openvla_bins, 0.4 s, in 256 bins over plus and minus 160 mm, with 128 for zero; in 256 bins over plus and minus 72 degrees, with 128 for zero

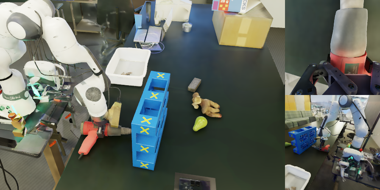R -210 191 1391, 1 57 82, -8 82 -57, 71. Camera 1062, 0 -77 -64

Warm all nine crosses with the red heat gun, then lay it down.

130 125 125 128 128 129 255
